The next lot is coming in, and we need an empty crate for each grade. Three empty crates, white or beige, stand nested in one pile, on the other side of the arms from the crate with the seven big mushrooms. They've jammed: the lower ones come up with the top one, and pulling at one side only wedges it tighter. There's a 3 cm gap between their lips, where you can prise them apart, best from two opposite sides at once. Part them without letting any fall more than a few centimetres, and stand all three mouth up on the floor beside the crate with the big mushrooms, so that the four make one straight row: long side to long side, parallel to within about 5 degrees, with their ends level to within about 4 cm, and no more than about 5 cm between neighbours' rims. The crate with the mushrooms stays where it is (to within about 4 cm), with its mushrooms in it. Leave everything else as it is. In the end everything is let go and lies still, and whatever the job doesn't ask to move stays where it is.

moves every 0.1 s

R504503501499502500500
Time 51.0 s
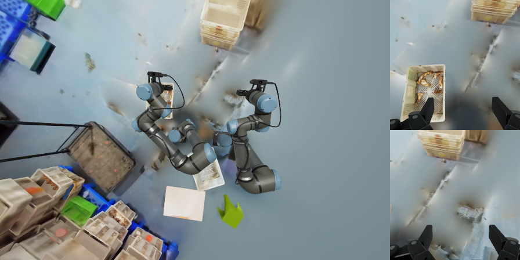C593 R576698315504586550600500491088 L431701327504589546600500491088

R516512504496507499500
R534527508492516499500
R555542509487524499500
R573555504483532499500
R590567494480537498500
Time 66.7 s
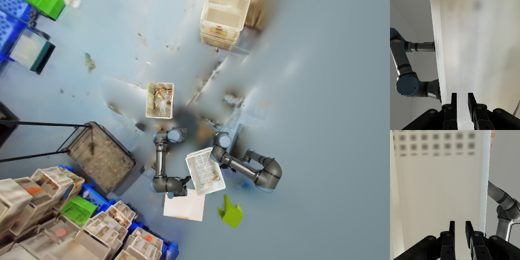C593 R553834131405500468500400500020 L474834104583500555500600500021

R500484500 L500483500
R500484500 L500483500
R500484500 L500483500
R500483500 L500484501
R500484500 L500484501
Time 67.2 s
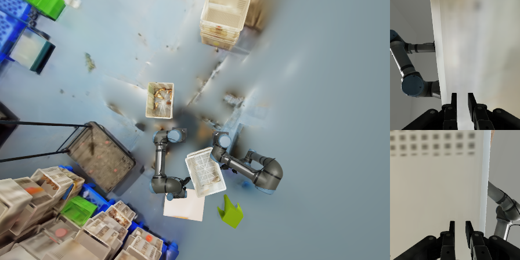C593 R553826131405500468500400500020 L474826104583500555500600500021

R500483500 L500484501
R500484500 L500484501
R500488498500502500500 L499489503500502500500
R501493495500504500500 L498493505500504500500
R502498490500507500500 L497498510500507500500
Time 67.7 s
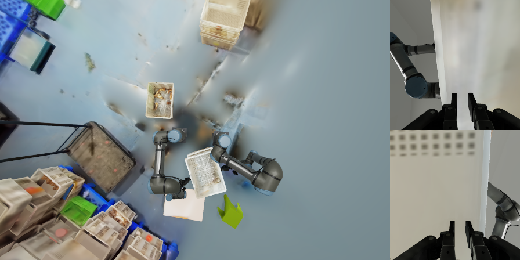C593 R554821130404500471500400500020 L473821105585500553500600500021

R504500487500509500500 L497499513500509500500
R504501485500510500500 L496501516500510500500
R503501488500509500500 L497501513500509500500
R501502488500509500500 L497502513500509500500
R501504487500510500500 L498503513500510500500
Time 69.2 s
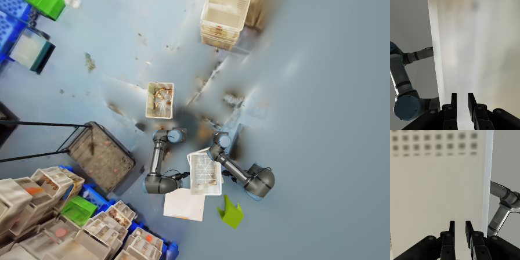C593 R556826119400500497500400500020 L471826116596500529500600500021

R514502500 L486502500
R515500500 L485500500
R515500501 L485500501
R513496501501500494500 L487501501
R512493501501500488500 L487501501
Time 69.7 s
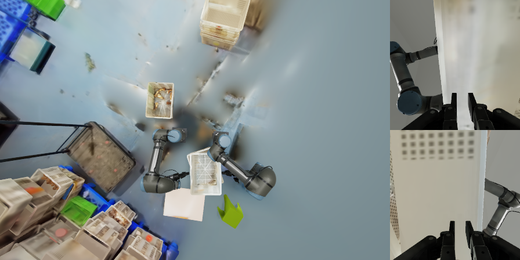C593 R562825119400504497496400500020 L465826116596500529500600500021

R509492500500500488500 L490502501
R508493500500500487500 L490502501
R507493500500500486500 L490502501
R508490500501500482500 L488502501
R507491500500500482500 L489502501
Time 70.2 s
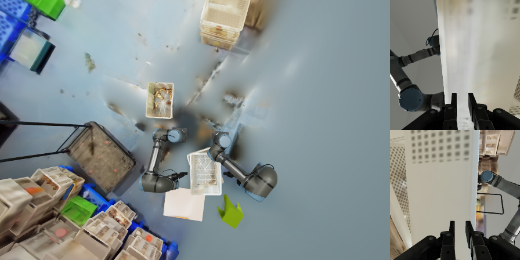C593 R566821119404527497473404499020 L460826116596500529500600500021

R505491500500500481500 L490502501
R503492500500500481500 L491502501
R501492499501500481500 L493502501
R499493499501500482500 L494502501
R498493499500500482509 L495501501
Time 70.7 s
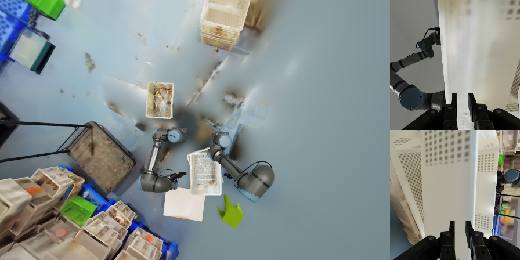C593 R567818119416554498446416498020 L457826116596500529500600500021

R497493500500500482509 L495502501
R496494500500500482518 L497502501
R495494500501500483510 L498502501
R496496500500500488509 L499502501
R497496500500500490510 L499502501
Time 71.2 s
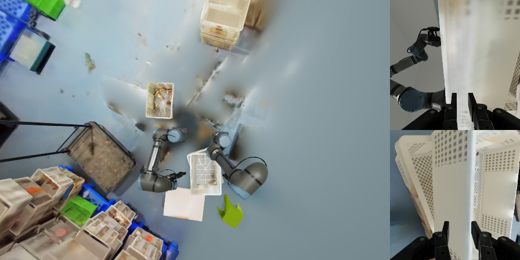C593 R565815119431573498427431498039 L455826116596500529500600500021

R497497499500500490509
R496497499501500489509
R496498499500500492500
R497498500500500493509
R497498500500500493509
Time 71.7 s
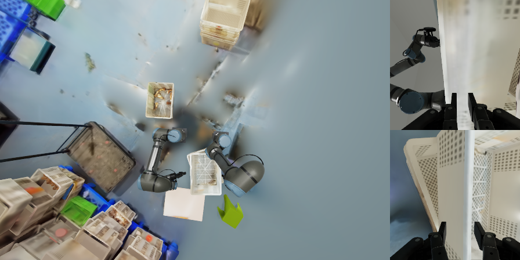C593 R564814119442581498419442497052 L455826116596500529500600500021

R497497500500500493509
R497498499500500494500
R497498499500501494500
R497499499500501495500
R498499500500500497500
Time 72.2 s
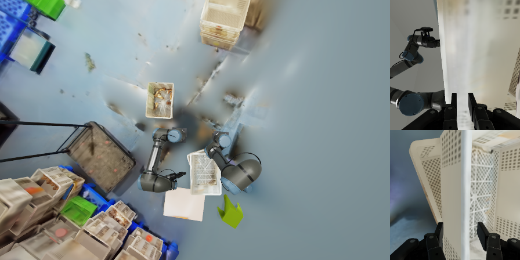C593 R562813119449586499414449498057 L455826116596500529500600500021

R499499500500500497500
R499499500500500497500
R498499500500500496500
R498499500500500496500
R498499499500500496500
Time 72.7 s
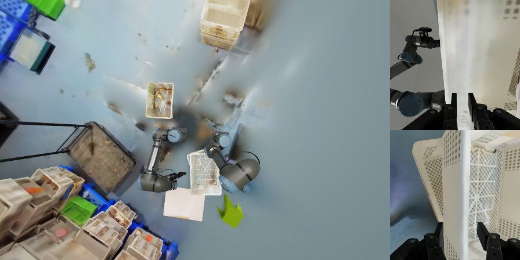C593 R562812119454589499411454498057 L455826116596500529500600500021

R498499499500500496500
R498499499500500497500
R498498500500500497500
R498498500500500497500
R498499500500500496500
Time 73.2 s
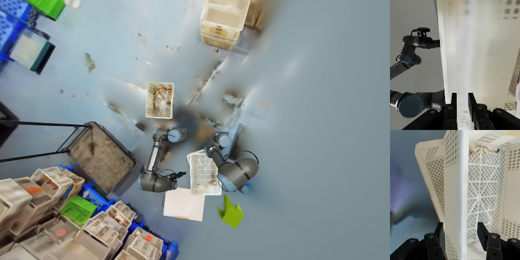C593 R561811119458591499409458497057 L455826116596500529500600500021

R498499499500500497500
hold
hold
hold
hold
R496512498
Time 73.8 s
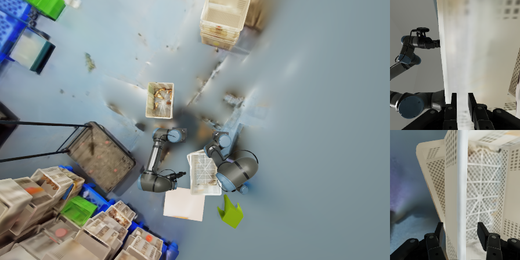C593 R560811119460592499408460497057 L455826116596500529500600500021

R486536497
R475557499
R475552501
R485528502
R496508501
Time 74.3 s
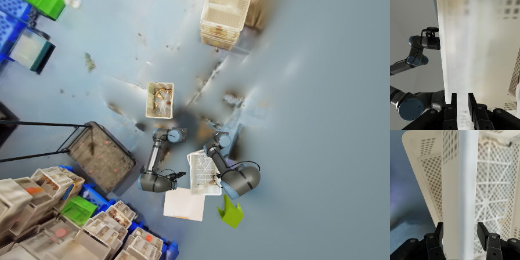C593 R553828118460592499408460497057 L455826116596500529500600500021

hold
hold
hold
R500500500500501500460
R500500500500501500460
R500500500500500500460
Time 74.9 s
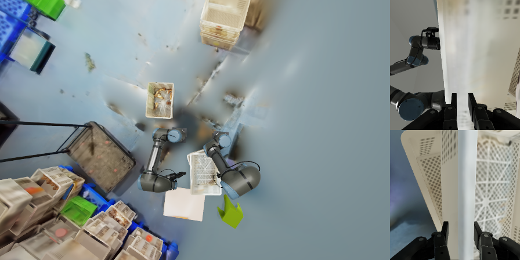C593 R553828118460592499408460498033 L455826116596500529500600500021

R500500500500500500460
R500500499500500500476
R500500500500500500482
R500500500500500500482
R500500500500500500482
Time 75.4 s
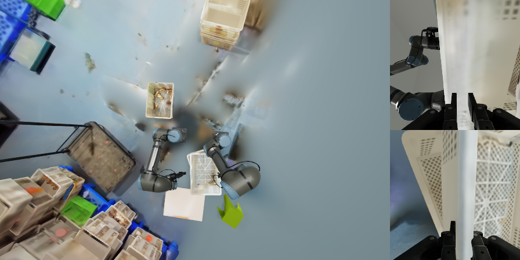C593 R553828118460592499408460498018 L455826116596500529500600500021

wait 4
R499495500
R499490500
R500485500
R501483499
R501482498
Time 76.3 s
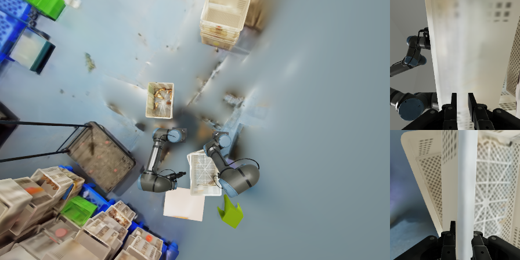C593 R552824119460592500408460498018 L455826116596500529500600500021

R501482498
R501483498
R501489499
R501494498
R501498499
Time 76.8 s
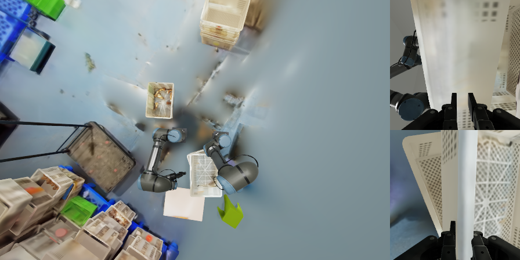C593 R552819119460592499408460498018 L455826116596500529500600500021

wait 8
R502500499
R508500499500497500490
R517501499500494500490
R527501500500491500490
R536501501500489500490
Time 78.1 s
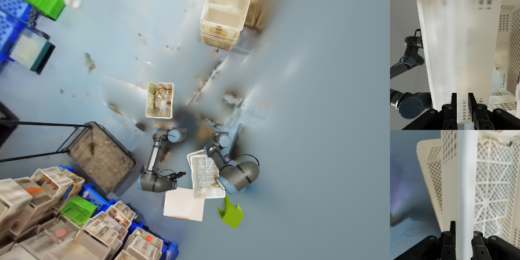C593 R560818118461592496409461491018 L455826116596500529500600500021

R545501503501485500490
R554501506501482500490
R563501509500480500490
R570501515500478500490
R575501521500476500490
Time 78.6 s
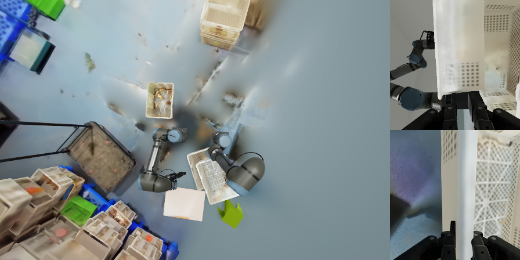C593 R587818122464592485415461464018 L455826116596500529500600500021

R579501528501474500490
R582501536500472500490
R584501545500470500490
R584501555500469500490
R582501565500468501490
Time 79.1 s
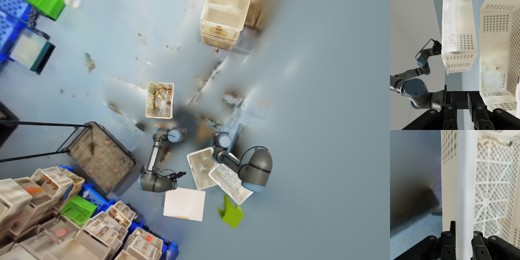C593 R624818142475592471440461430018 L455826116596500529500600500021

R579501575500467501490
R574501585500466500490
R567501594500465500490
R559501602500464500490
R548501609500464501490
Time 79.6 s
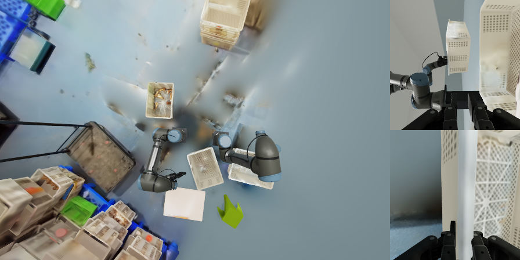C593 R656818183494592462485461409018 L455826116596500529500600500021

R538501614500464500490
R527501618500464500490
R515501619500464500490
R502501619500465501490
R491501618500465500490
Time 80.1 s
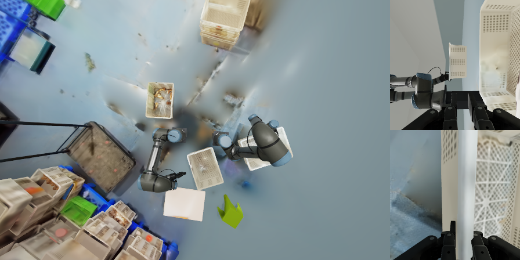C593 R664818237515592465536462415018 L455826116596500529500600500021

R480501615499466500490
R470501610499467500490
R461501603499468500490
R455501597500469500490
R449501589500471500490
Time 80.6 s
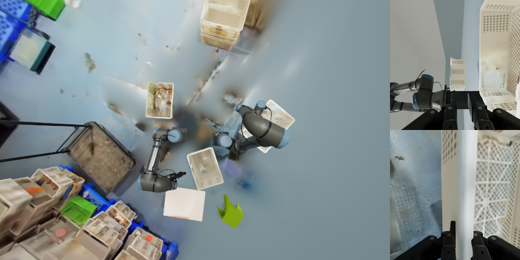C593 R648818285531592476573461444018 L455826116596500529500600500021

R445501579499473500490
R443500570500474500490
R443500561500476499490
R444501552500478500490
R448501543499481500490
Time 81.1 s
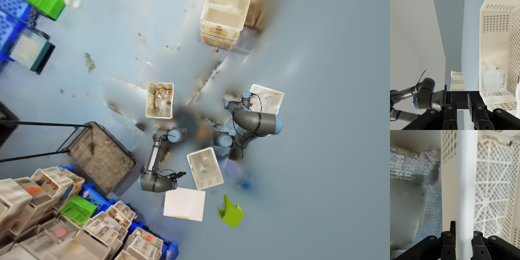C593 R623818314538592490589461475018 L455826116596500529500600500021

R453501535499483500490
R459501529500486500490
R467501521500489499490
R476501514500492500490
R486501507499495500490
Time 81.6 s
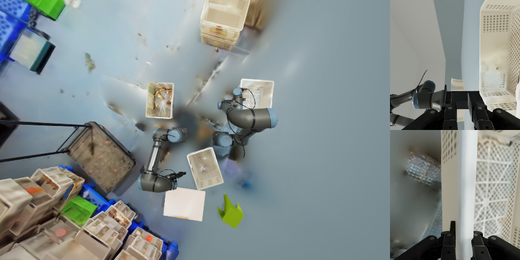C593 R607818326539592497592461492018 L455826116596500529500600500021

R494501502
hold
hold
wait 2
R500505501
R500517505
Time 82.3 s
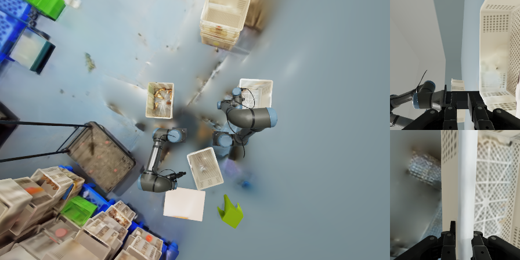C593 R606819326539592497592461494018 L455826116596500529500600500021

R500533510
R500550513
R500564512
R500575508
R501581501
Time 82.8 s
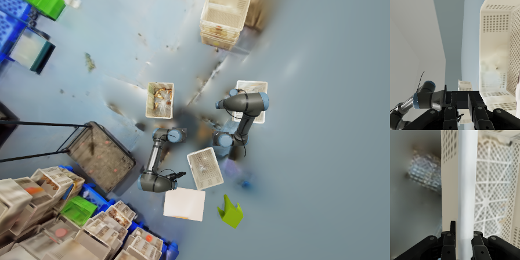C593 R606845331539592497592461494018 L455826116596500529500600500021

R501581495
R502576489
R502566485
R502552485
R502533489
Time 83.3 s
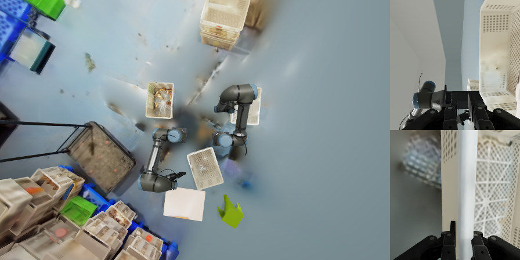C593 R606875326539592497592461494018 L455826116596500529500600500021

R501515495
R501503498
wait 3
R501501499
R501502500
R500503500
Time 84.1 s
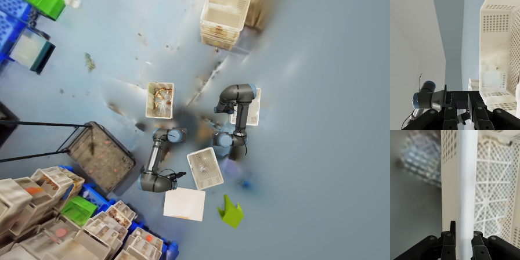C593 R606878325539592497592461494018 L455826116596500529500600500021

R500503500
R500502499
R500502500500500500514
hold
R500502500500500500532
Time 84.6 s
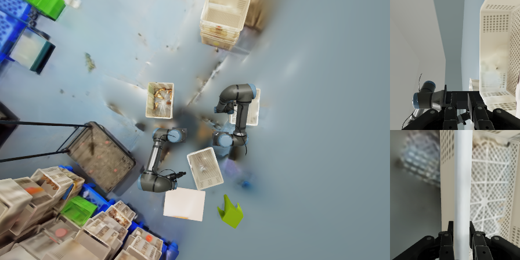C593 R606878325539592497592461494028 L455826116596500529500600500021

R500502499500500500526
R500502499500500500518
R500501499500500500509
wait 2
R497493501
R490473504
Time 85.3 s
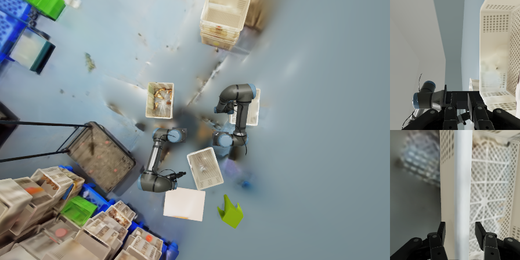C593 R606877325539592497592461494050 L455826116596500529500600500021

R481448506
R475433505
R476437500
R483456498
R492479498
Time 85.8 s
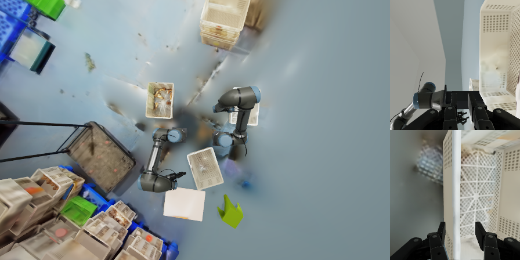C593 R597854326539592497592461494050 L455826116596500529500600500021

R498494500
R499499500
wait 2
R505500497500502499500
R520500486498508498500
R542501469495517497500
R562501449493525496500
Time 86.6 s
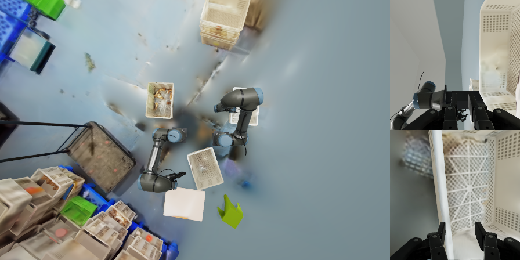C593 R606853319541591488589458484050 L455826116596500529500600500021

R574499432491532495500
R578497414489538494500
R576494398487542494500
R568490385486544493500
R556486376484543493500
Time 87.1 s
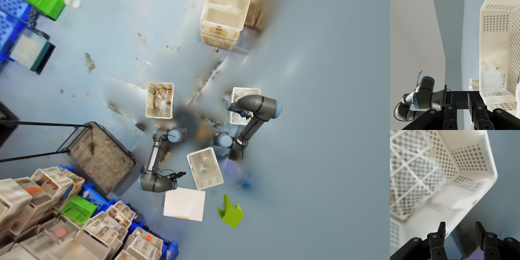C593 R639851275529581449561443445050 L455826116596500529500600500021

R541483373484543494500
R525481376484540495500
R511480385485537496500
R501480399486532497500
R495482417488527498500
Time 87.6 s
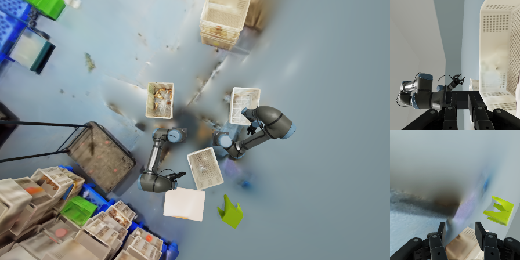C593 R647843223495563423521425437050 L455826116596500529500600500021

R492485438491520499500
R494490462494513500500
R498495483498506500500
R501499496
hold
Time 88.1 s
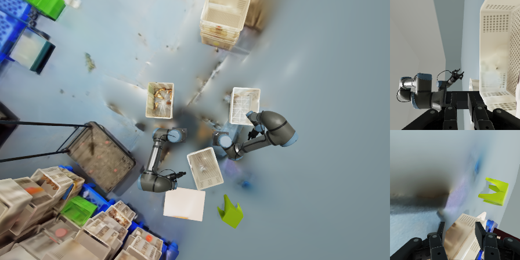C593 R646839210483558421511421440050 L455826116596500529500600500021

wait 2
R499501495499501500500
R496504481496506500500
R490510460493513500500
R483515440489521500500
R472519424487526501500
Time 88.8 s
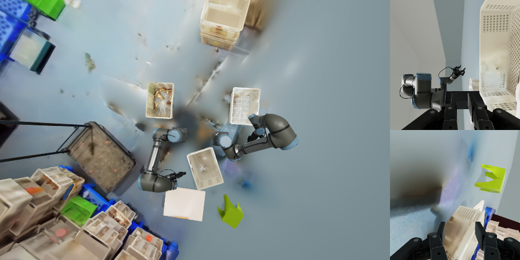C593 R641843195469551420501416446050 L455826116596500529500600500021

R460522415484529503500
R446524409483531504500
R433526411481533506500
R420526416482533507500
R411526426482532509500
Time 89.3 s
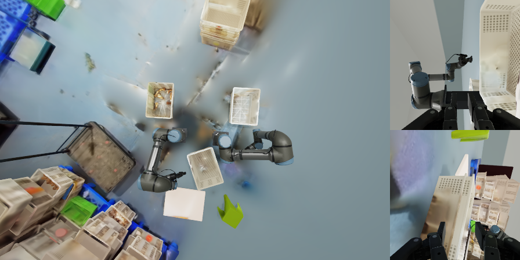C593 R613854155428526435488404475050 L455826116596500529500600500021

R406524439484529509500
R408522453486526510500
R414520466489522510500
R426517477491519509500
R442513487493514507500
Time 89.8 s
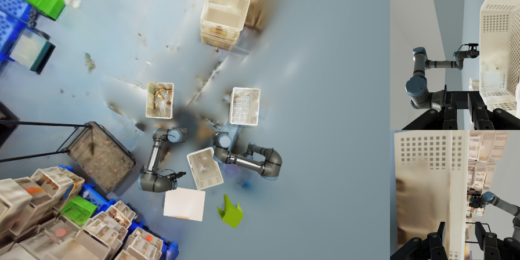C593 R576863137407503463497400498050 L455826116596500529500600500021

R463507494496509504500
R484503498499503502500
R496501499
hold
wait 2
L500508495
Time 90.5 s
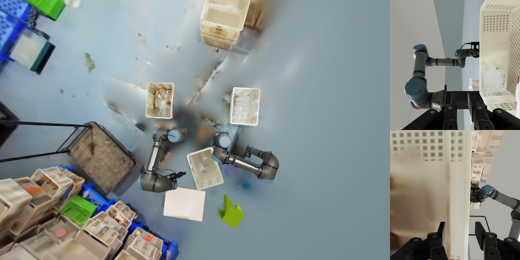C593 R569864136405500468500400500050 L455827116596500529500600500021

L501528481
L504556466500499500500
L507578459500498500500
L509586464500497500500
L509578474
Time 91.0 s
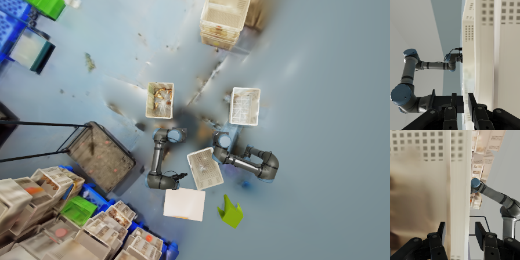C593 R569864136405500468500400500050 L457855102595500531500600500021

L508554486
L504525495
L502506499
hold
hold
hold
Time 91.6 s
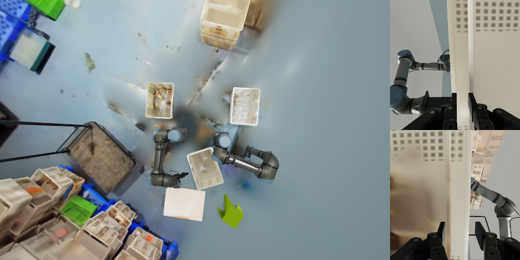C593 R569864136405500468500400500050 L459865099595500531500600500021

R496500499500500500460 L504500501500499500480
R493500498500500500460 L507500502500499500480
R489500497500500500460 L509500503500499500480
R489500497500500500466 L509500503500500500494
R488500497500500500482 L509499502
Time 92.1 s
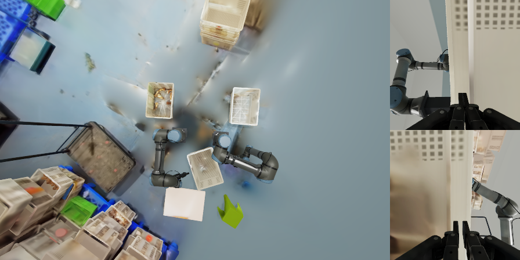C593 R566864135405500468500400500006 L462865101595500532500600501000

R489499497500501500490 L509499502
R488499497 L509499502
R489499497 L509498502
R489500496 L509498502
R489500496 L509498502
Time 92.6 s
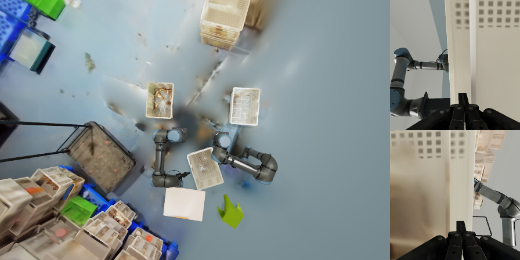C593 R561864133405501468499400500000 L466865102595500532500600501000

R489500497 L510499502
R488499497 L511499502
R488499497 L511499503
R488499497 L511499503
R492499498 L507499502
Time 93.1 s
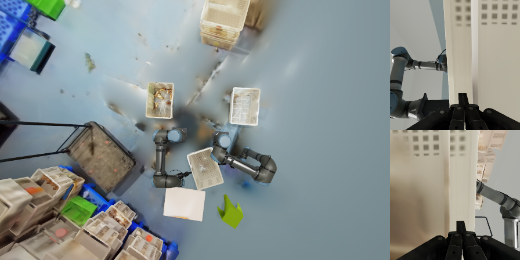C593 R557864132405501468499400500000 L471865103595500532500600501000

R492500498 L506499501
R492500498 L506499501
R493500499 L506499501
R494499499 L505498501
R494499499 L505498501
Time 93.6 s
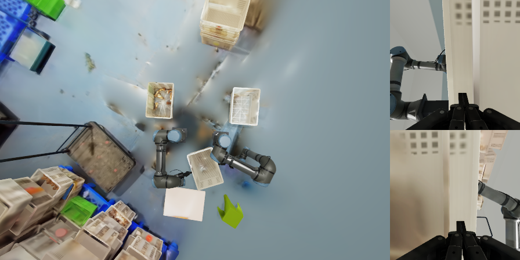C593 R555864131405501468500400500000 L473865104595500532500600501001

R493499499 L505498501
R495499499 L504499500
R497499500 L501498500
R498498500 L501497499
R499496500 L500495499
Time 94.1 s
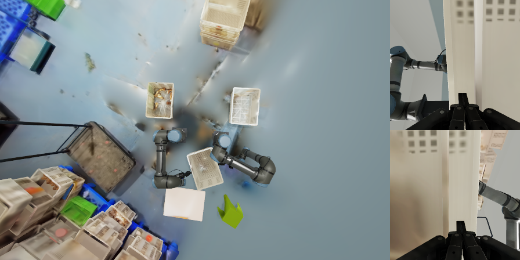C593 R553864130405500468500400500000 L474864104595500532500600501001

R499494500 L500494499
R499493500 L500493500
R499493500 L500493500
R499493500500500500514 L500493499500500500514
R500493500500500501507 L500494499500500500507
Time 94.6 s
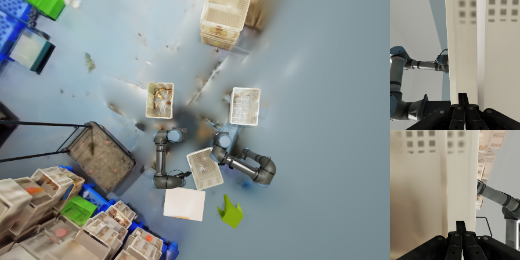C593 R553862130405500468500400500003 L474862104595500532500600501003

R500494500500500501514 L500494499500500500514
R500494500500500500508 L500494499499500500508
R500495500500500500514 L500494499499500500514
R500494500500500500506 L500495499500500500507
R500495500500500500506 L500495500500500500506
